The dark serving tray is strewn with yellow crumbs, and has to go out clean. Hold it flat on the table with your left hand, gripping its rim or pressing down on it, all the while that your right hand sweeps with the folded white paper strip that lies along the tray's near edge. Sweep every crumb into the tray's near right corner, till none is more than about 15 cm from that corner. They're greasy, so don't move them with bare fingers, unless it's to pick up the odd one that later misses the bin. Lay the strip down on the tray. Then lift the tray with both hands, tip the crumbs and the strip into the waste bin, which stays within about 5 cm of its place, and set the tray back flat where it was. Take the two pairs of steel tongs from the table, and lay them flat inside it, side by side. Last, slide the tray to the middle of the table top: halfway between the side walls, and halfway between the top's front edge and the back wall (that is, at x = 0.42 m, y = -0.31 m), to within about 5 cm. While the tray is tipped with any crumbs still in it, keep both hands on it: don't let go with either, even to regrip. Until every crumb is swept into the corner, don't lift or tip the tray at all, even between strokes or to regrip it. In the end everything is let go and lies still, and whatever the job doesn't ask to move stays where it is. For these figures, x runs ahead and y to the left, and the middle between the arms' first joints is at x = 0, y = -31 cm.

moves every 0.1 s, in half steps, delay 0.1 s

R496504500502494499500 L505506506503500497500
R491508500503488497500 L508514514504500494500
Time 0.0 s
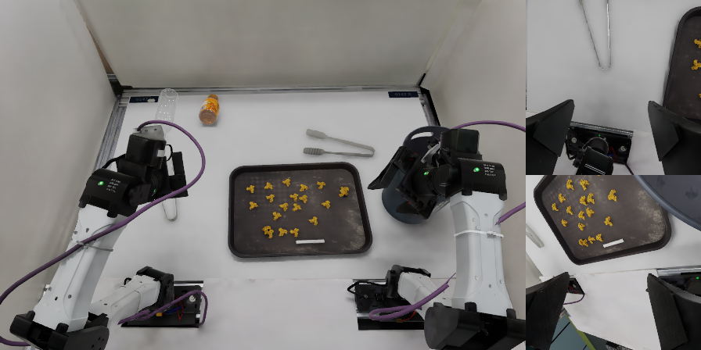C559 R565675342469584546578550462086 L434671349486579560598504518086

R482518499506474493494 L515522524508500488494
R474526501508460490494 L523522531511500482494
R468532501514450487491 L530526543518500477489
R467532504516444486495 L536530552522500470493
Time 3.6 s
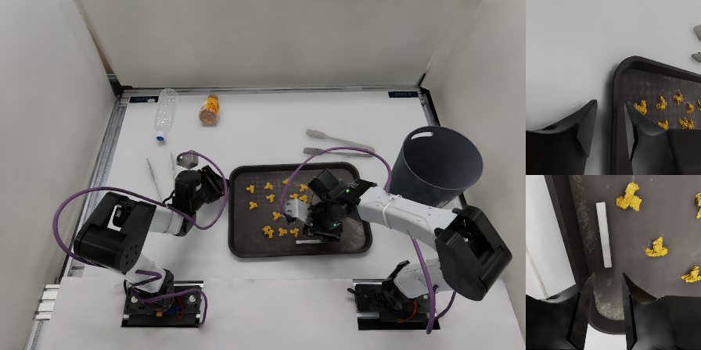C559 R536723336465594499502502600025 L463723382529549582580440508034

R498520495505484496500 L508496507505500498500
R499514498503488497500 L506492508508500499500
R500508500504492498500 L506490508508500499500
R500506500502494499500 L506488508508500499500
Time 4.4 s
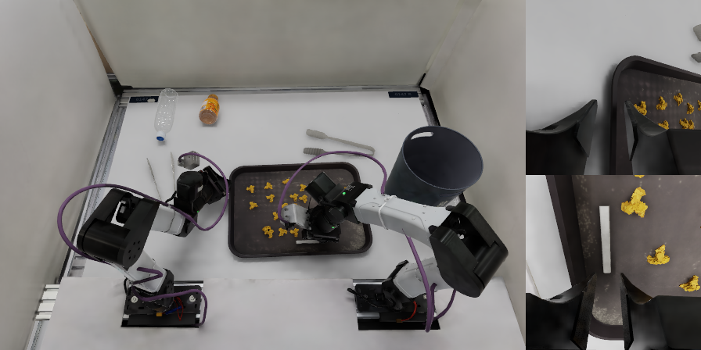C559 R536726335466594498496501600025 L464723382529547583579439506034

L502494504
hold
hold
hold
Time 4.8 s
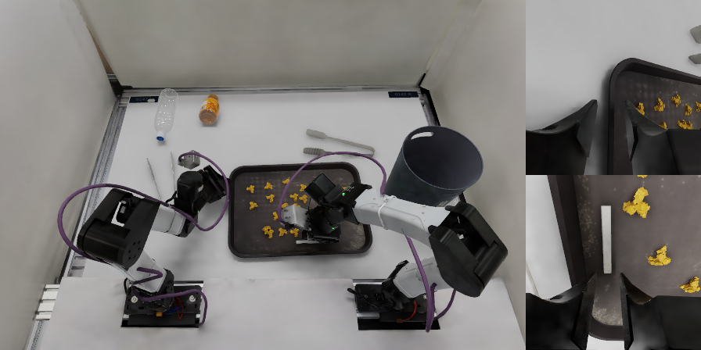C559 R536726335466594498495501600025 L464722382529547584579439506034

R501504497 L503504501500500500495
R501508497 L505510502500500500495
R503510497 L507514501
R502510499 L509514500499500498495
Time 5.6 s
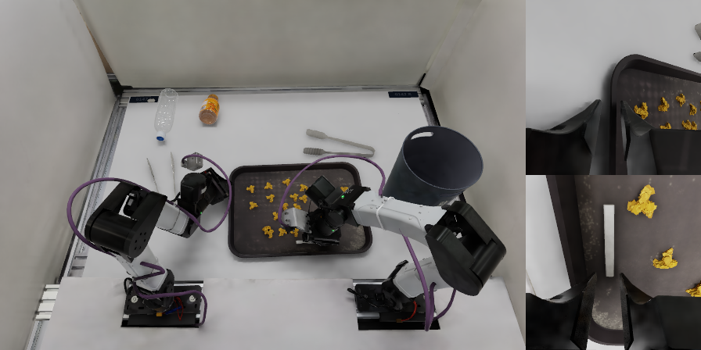C559 R536729335467594497495501600025 L465725383530547583579439506025

R497510503
R496506502
R497506503
R498506501
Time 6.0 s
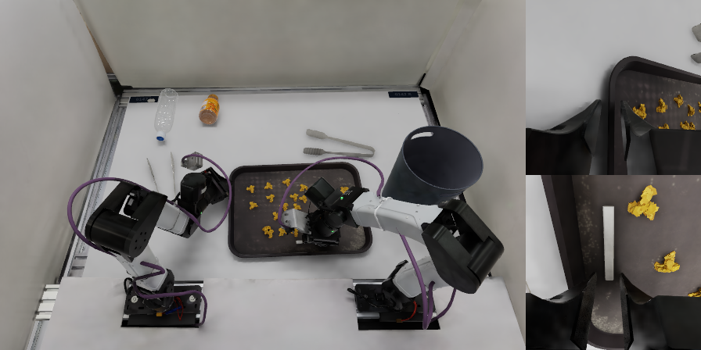C559 R536730335467594497495501600025 L465725383530546584579439506025

R498506501
R500506500
R499504503
R498506501
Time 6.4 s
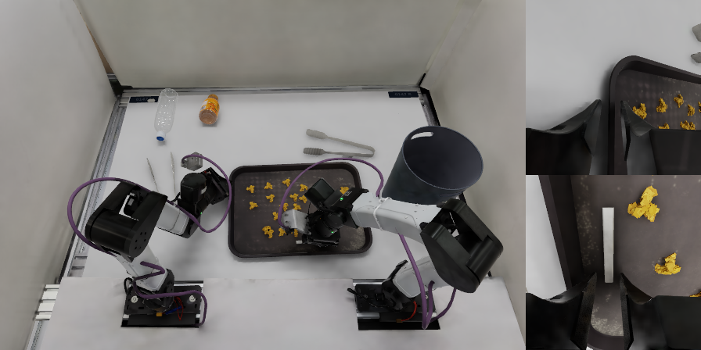C559 R536731335466594498495501600024 L465725383530546584579439506025

R500508500
R500510500
R500500500
R500500500500500500500
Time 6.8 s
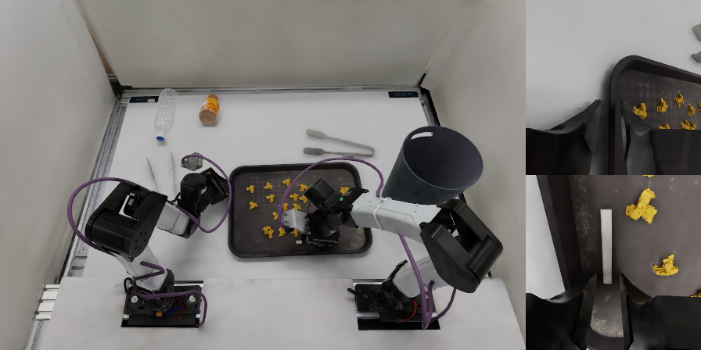C559 R536731335466594498495500600024 L465725383530546583579439506025

hold
hold
R500502500500500500476 L504506500
R500502500500500500476 L509510500
R502504499500500500486 L511514500
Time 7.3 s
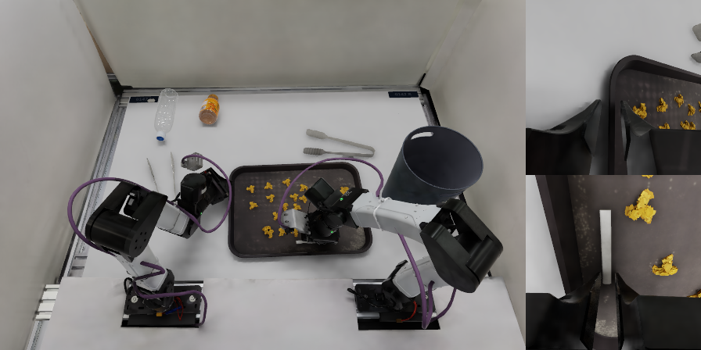C559 R535731335466594499495500600008 L466726382530547583579439506025

R501504497499500498494 L510512502
R501504497499500498494 L504510505
R501504497499500498494 L500512504
R501504497 L499512503
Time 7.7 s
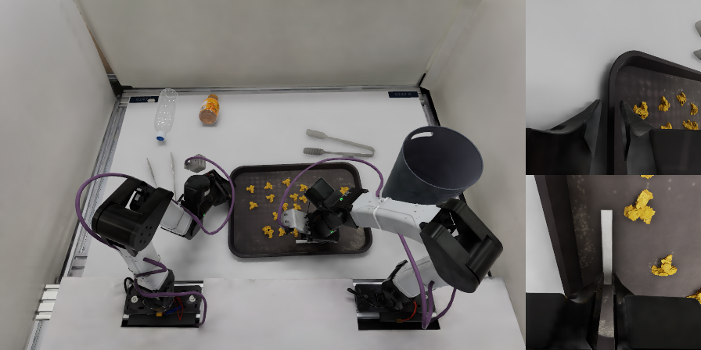C559 R535731335466594499495499600008 L467727383530546584579438505024

R501504497 L497514499
R501504497 L497514497
R501504497 L496514495
R501504497 L496514495
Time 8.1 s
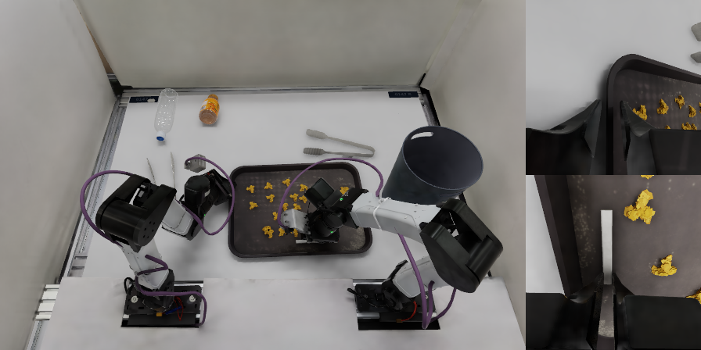C559 R535731335466594499495499600008 L468727383530544584578438504024

R501504497 L496514495
R501504497 L496514495
R501504497 L496514495
R501504497 L496514495
R503504497 L495512494
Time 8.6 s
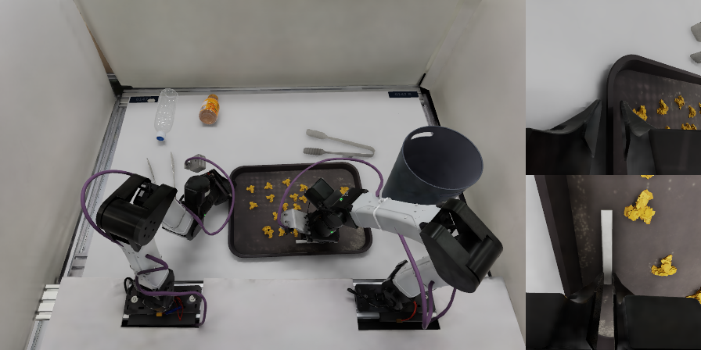C559 R535731335466594499495499600008 L468727384530544585578438504024

R501504497 L495512494
R501504497 L495512494
R501504497 L495512494
R501504497 L495512494
R501504497 L498512495
R503504497 L497512493
R501504497 L498510495
R501504497 L498508495
R501504497 L498508495
R501504497 L498508495
R501492497 L500510496496500502493
R501480497 L505512496496500502493
R503456503498508501494 L505514498496500502491
R506432508498516501494 L507512497
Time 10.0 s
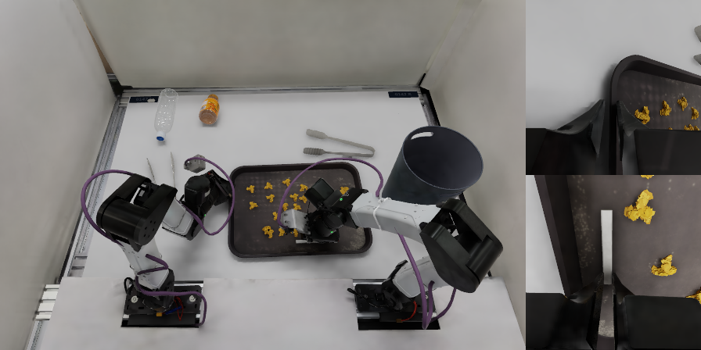C559 R536731335467594498495500600008 L467728384529545585579439506015

R505432522499532503494 L510510498497502499495
R503440536502546504494 L507510497
R511462539501558502494 L507508497
R515476539500564500494 L504508498
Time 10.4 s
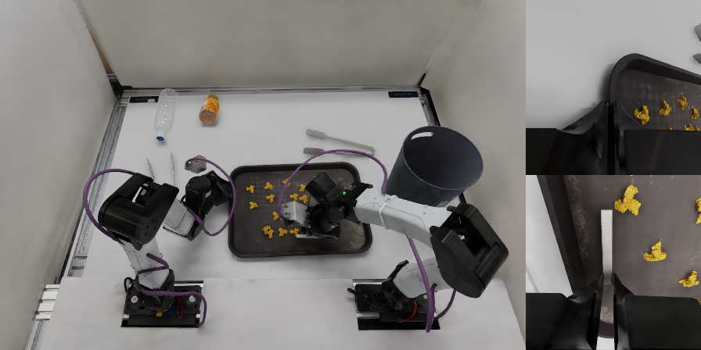C559 R536725337467594502508501600008 L468728383529545585578438506011

R511478543501566502494 L504508498498502501490
R506478548503566503494 L504508498498502501490
R502478554504566505494 L502508499498502501494
R500478559507568506494 L502508499498502501494
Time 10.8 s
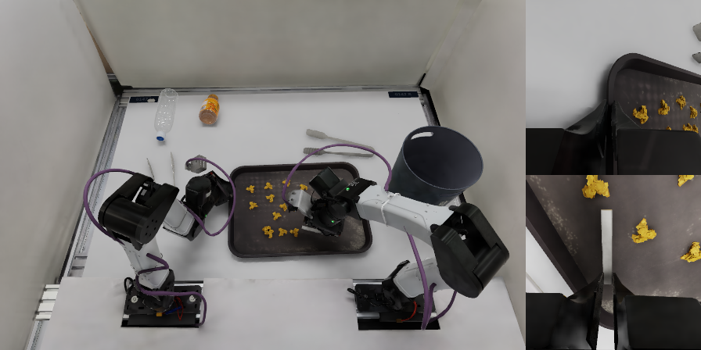C559 R539724340470595509534502594008 L468728383530544585578438505007

R501480561507568506494 L502510499498502501494
R503480560507568506494 L502508499
R501478561507568506494 L502508499
R501478561507568506494 L501510497
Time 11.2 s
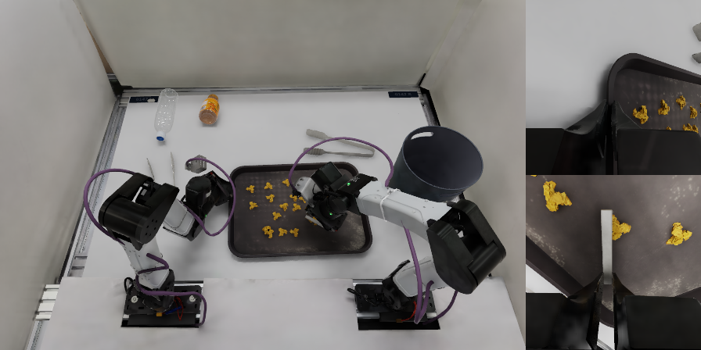C559 R540725344475595516559502581008 L468728383530544585578438505007

R502480563509568505494 L501510497
R504480562509568505494 L502508499
R506480561508570503494 L501510497
R506480563508570503494 L501510497
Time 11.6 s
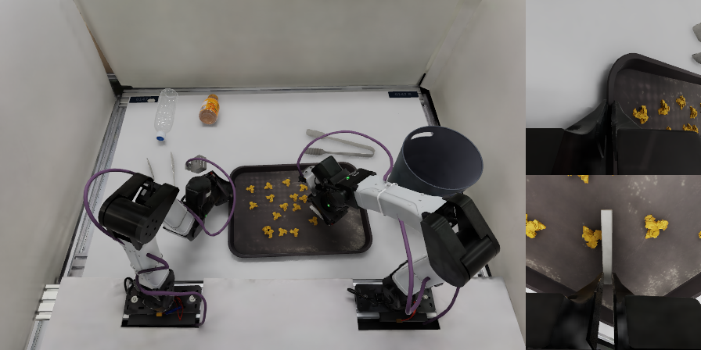C559 R541725349482596522579501561008 L468728383530544585578438505007

R506480563510570502494 L501508497
R510480561510570502494 L501508497
R511480559510570502494 L501508497
R514480560510570502494 L501510497
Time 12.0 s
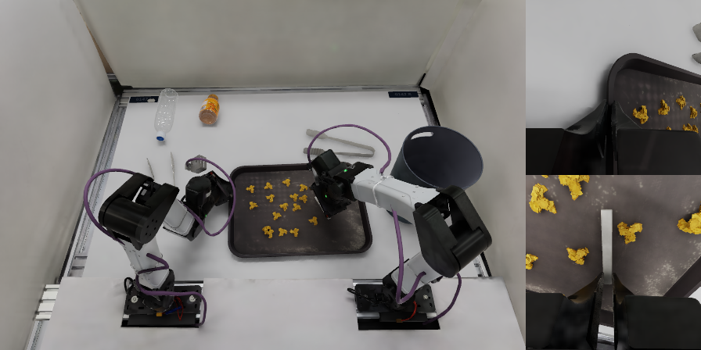C559 R542725354489596527593500537008 L468728383530544585578438505007

R515480557507570501494 L502508499
R517482556507570501494 L501510497
R518482554506570499494 L501508497
R521482552506570499494 L501508497
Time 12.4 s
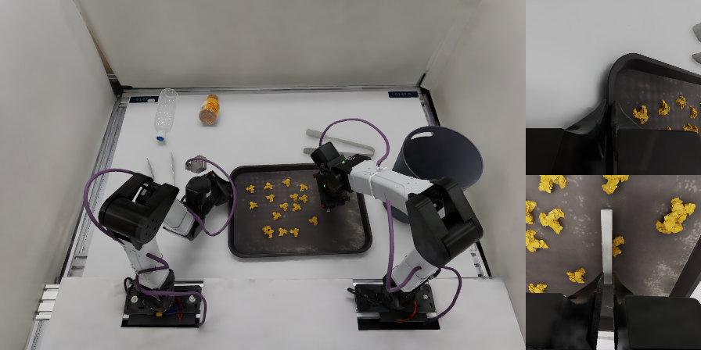C559 R542725360497595530600500509008 L468728383530544585578438505007

R522482549506570499494 L501508497
R525482550505570498494 L501510497
R524484548505570498494 L501510497
R524484548505570498494 L501508497
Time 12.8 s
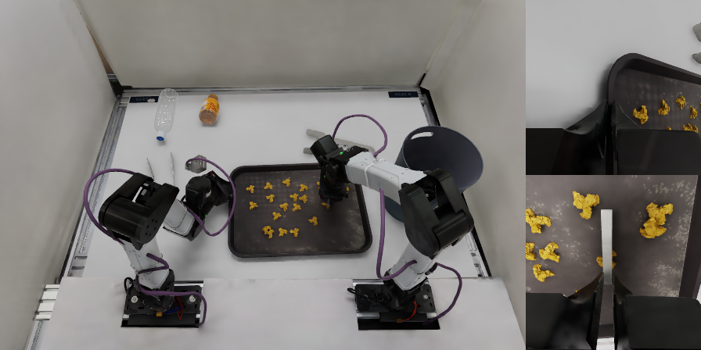C559 R543724366506595529598499481008 L468728383530544585578438505007

R526484548505570498494 L501508497
R528484547505570496494 L501508497
R528484547505570496494 L501508497
R529484544505568496494 L501510497
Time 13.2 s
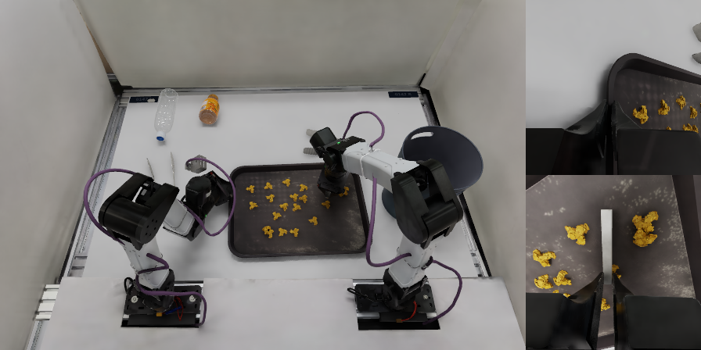C559 R544725372514596526589499454008 L468728383530544585578438505007

R527486532504554494494 L501510497
R528488527504548494494 L501508497
R525490526504544494494 L502508499
R526492528506542493494 L501508497
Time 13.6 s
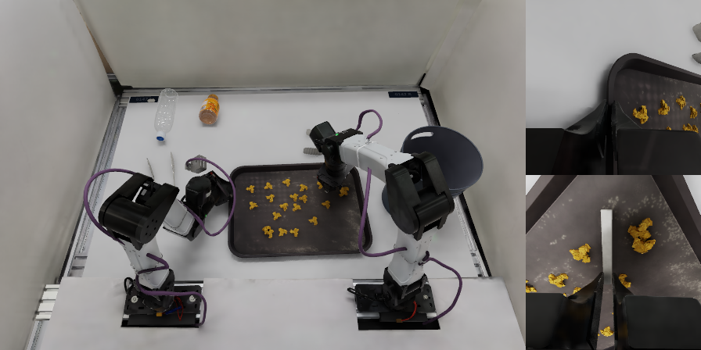C559 R544725375519596522577499437008 L468728383530544585578438505007

R525492526506538493494 L501510497
R523494522506532493494 L501508497
R522496521506526493494 L501508497
R522498521506522495494 L501508497
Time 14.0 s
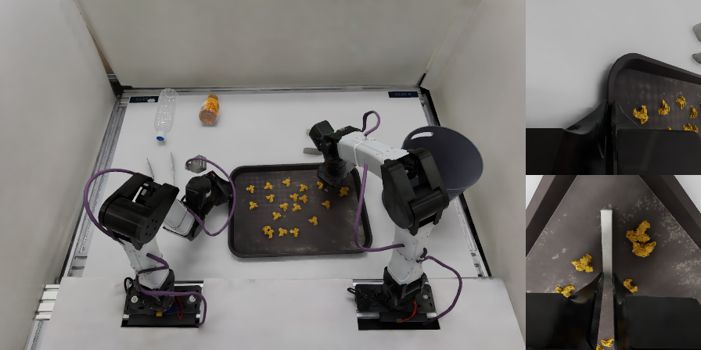C559 R545727377523595520569499428008 L468728383530544585578438505007

R522494519505518496494 L501510497
R520490520506514495494 L501510497
R519488518504512494494 L501510497
R516488517506510493494 L501508497
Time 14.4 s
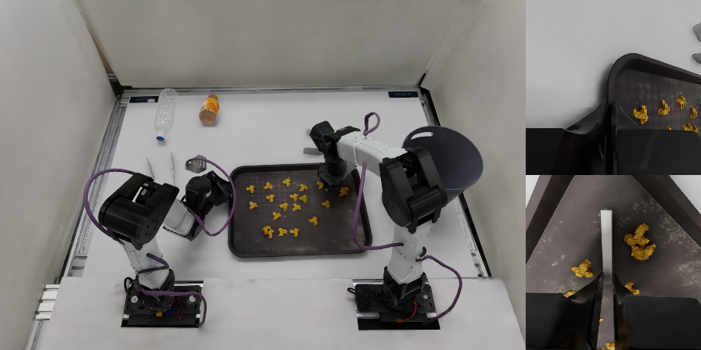C559 R545728377523595519566498425008 L468728383530544585578438505007

R516486517506510493494 L501508497
R516486517506510495494 L501510497
R516486515505508496494 L501510497
R513490509503506497494 L501508497
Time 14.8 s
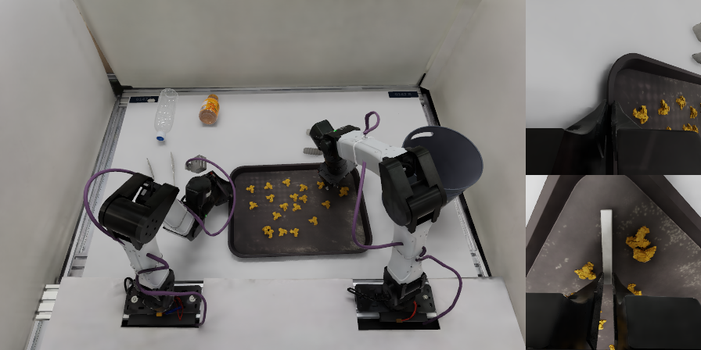C559 R546727379525595520564499423008 L468728383530544585578438505007

R510494502 L501508497
L501510497
L501510497
L501508497
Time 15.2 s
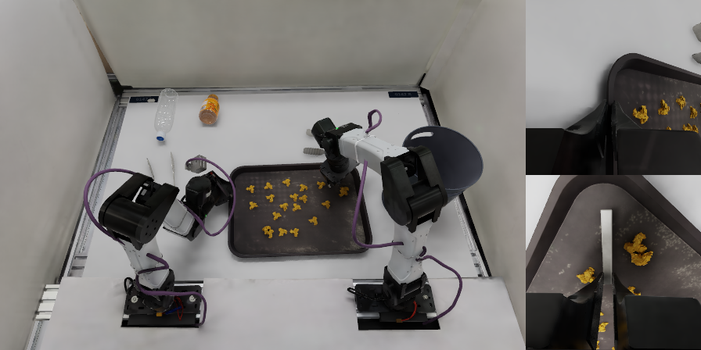C559 R548726380527594520563498422008 L468728383530544585578438505007

L501508497
R497506499 L501510497
R497512499 L501510497
R497518499 L501508497
R497524499 L501508497
R498532496 L501508497
R499542494 L501510497
R502532479 L501510497
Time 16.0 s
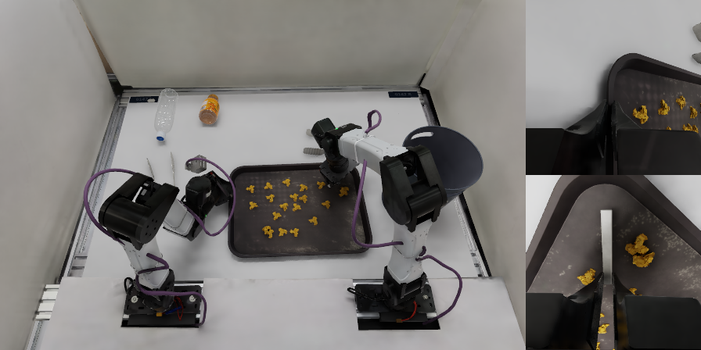C559 R548728380527594520563499422008 L468728383530544585578438505007

R503520468498502501494 L501508497
R505510443500506500494 L501508497
R504498426503510501494 L501510497
R504494435503508501494 L501510497
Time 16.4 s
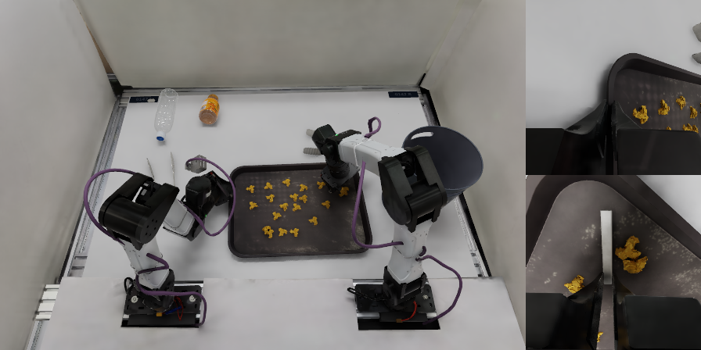C559 R550731375528594518560498420008 L468728383530544585578438505007

R498496427501508502494 L501508497
R499498424503510501494 L501510497
R500500432503508501494 L501508497
R499498426503510503494 L501508497
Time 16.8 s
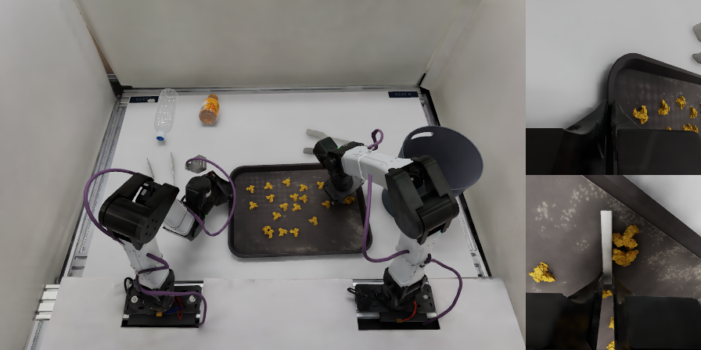C559 R550731364529594517557497418008 L468728383530544585578438505007

R500500423503512503494 L501510497
R501500434501510502494 L501510497
R499498426501510502494 L501510497
R498498422501512502494 L501508497
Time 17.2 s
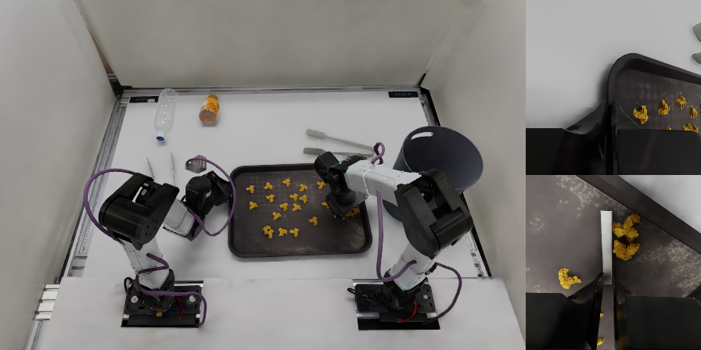C559 R550731355530594516553498415008 L468728383530544585578438505007

R500500428501510502494 L501508497
R501498420501510502494 L501510497
R503500415498512501494 L501508497
R505502404496512500494 L501508497
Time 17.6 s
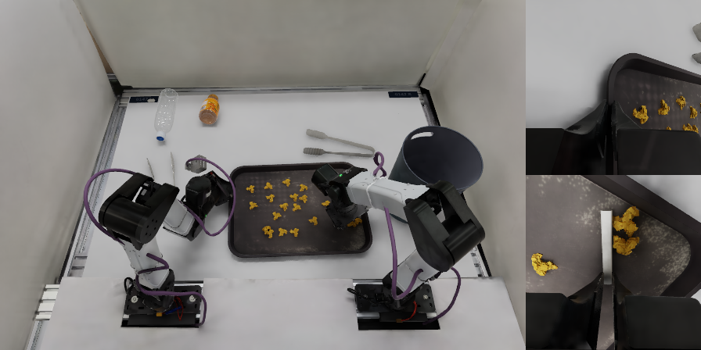C559 R549730345530594517549500413008 L468728383530544585578438505007

R505502399496512500494 L501508497
R504502417496512500494 L501510497
R506504430496510500494 L501510497
R505492467494510501494 L501510497
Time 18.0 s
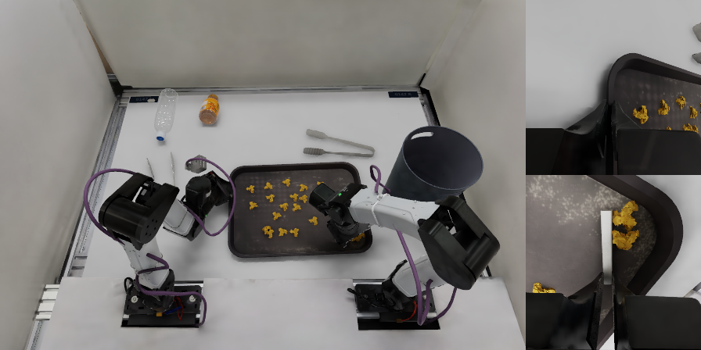C559 R549730335531594517546501411008 L468728383530544585578438505007

R502480495494506501494 L501508497
R495458513492504501494 L501510497
R482436523493502503494 L501510497
R486452513492498501494 L501508497
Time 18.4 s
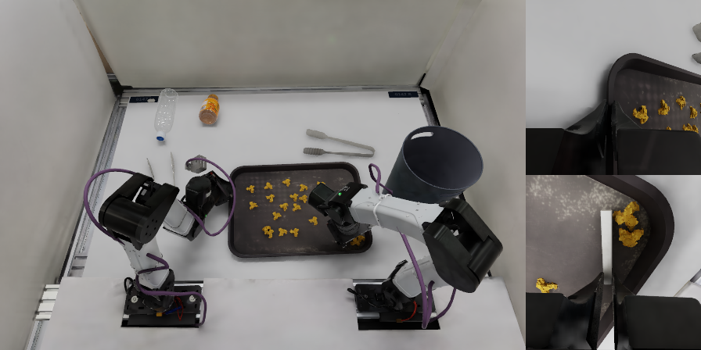C559 R547724338530594518542504410008 L468728383530544585578438505007

R499478492488496497494 L501508497
R511504475484494494494 L501510497
R510508474487496495494 L501508497
R506506480488496499494 L501508497
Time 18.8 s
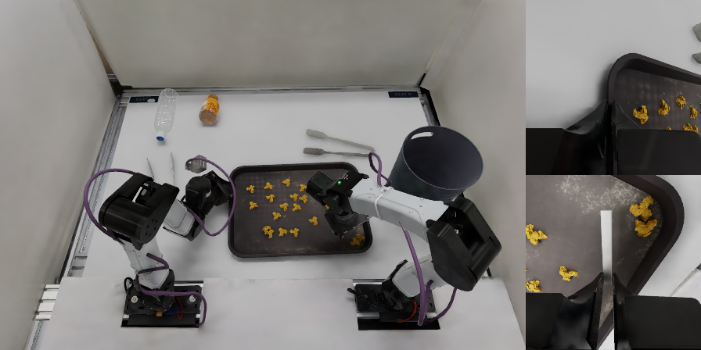C559 R546721339531594517543503410008 L468728383530544585578438505007

R504506480491496500494 L501510497
R503506483491496500494 L501510497
R501504487494498501494 L501508497
R501504488 L501508497
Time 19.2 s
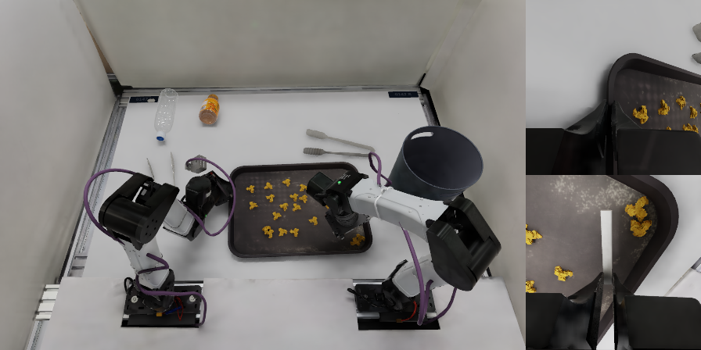C559 R547721338531594515544500410008 L468728383530544585578438505007

R503504492 L501508497
R502504495 L501510497
R503504497 L501510497
L501510497
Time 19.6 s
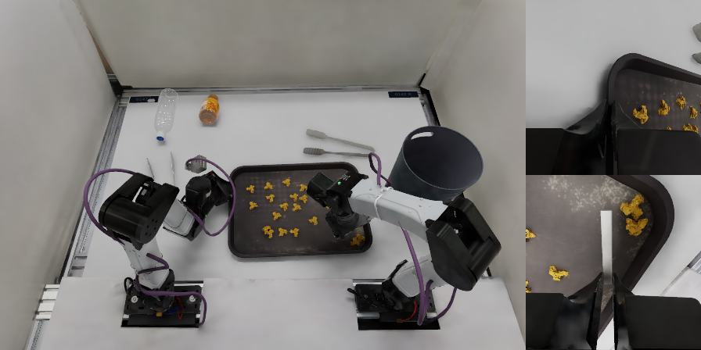C559 R547721337531594513544499410008 L468728383530544585578438505007

L501508497
L501508497
L501508497
L501510497
L501510497
L501508497
L501508497
L501508497
L501510497
L501508497
L501510497
L501508497
R483498501503494501494 L501508497
R467498500503488503494 L501510497
R440500498507478506494 L501508497
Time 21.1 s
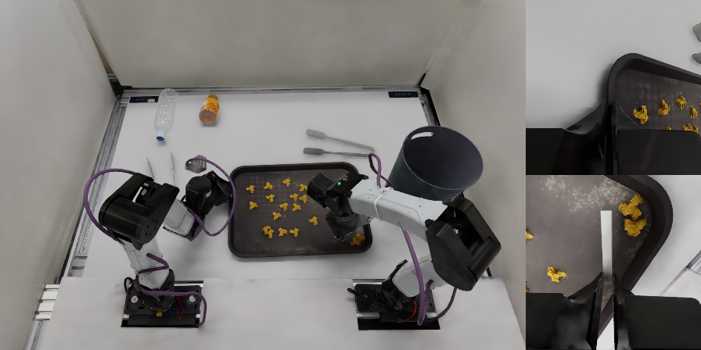C559 R546721336530594514545499411008 L468728383530544585578438505007

R416500498510470507494 L501510497
R412498505510472508494 L501508497
R403494509511472510494 L501510497
R400492512514472511494 L501510497
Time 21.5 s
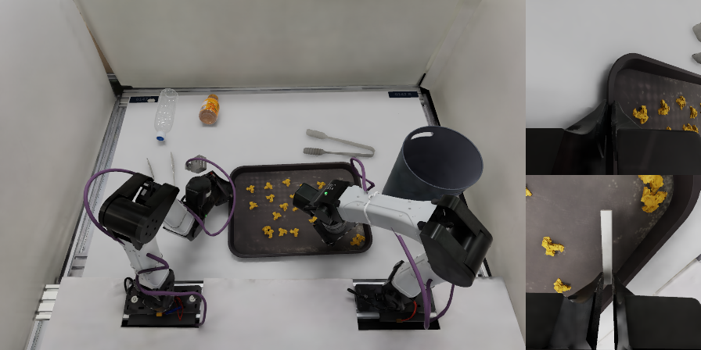C559 R536722334525595520559502419008 L468728383530544585578438505007

R406494510514472511494 L501508497
R401496509514468511494 L501510497
R399494510516466510494 L501508497
R404494510515468509494 L501510497
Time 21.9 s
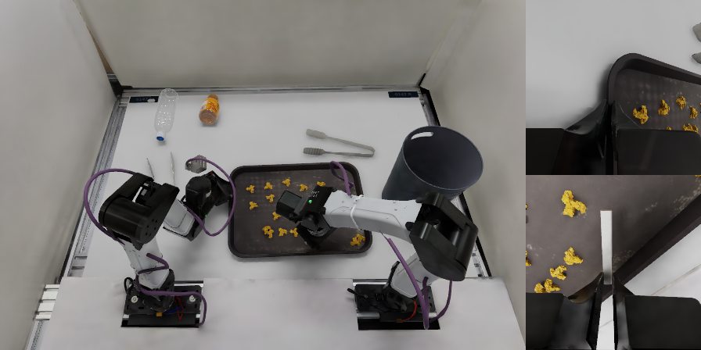C559 R523722332517595527570508429008 L468728383530544585578438505007

R398492511518466510494 L501508497
R398492511518464510494 L501510497
R402492511517466508494 L501508497
R398492511518464510494 L501508497
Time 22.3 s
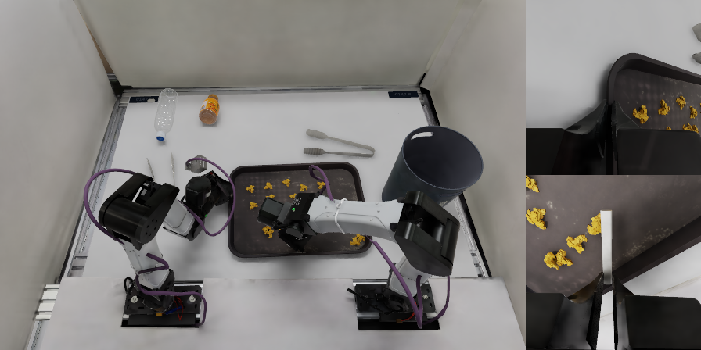C559 R510723331508594533580513442008 L468728383530544585578438505007

R395492510518464510494 L501510497
R401492509518466510494 L501508497
R396492507518464510494 L501508497
R393492506518462511494 L501510497
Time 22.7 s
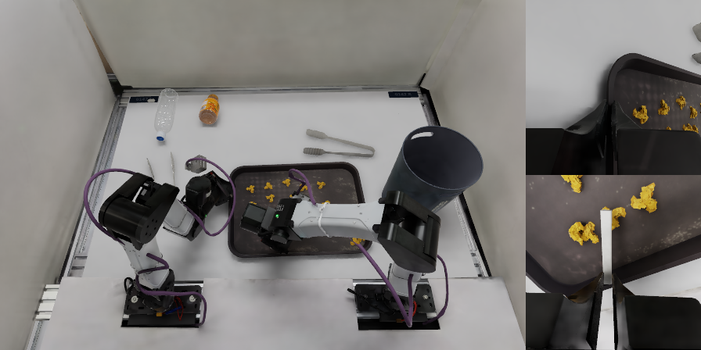C559 R498723330499593538588518456008 L468728383530544585578438505007

R398492507518464511494 L501508497
R405508508517468512494 L501510497
R414526508516474510494 L501508497
R437530511515482509494 L501508497
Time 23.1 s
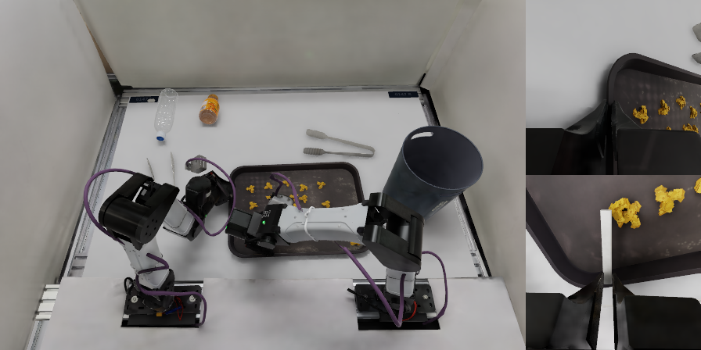C559 R487725329490591540593523470008 L468728383530544585578438505007

R455526512512490508494 L501510497
R471516513510498508494 L501510497
R484518514510502507494 L501510497
R504516509509496500494 L501510497
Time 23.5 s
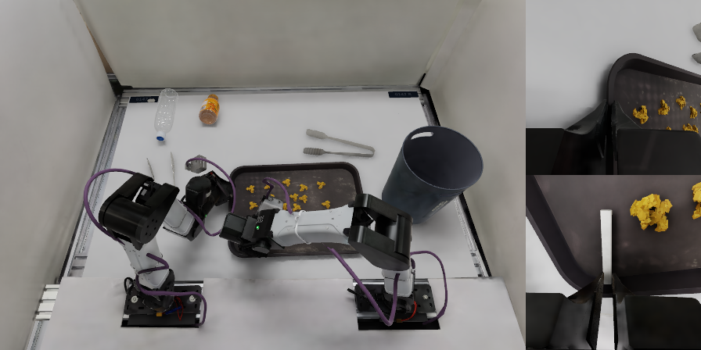C559 R483729330486590542593526474008 L468728383530544585578438505007

R517510508508490499494 L501508497
R539502509506476495494 L501508497
R561494510506464493494 L501508497
R583496504503454488494 L501510497
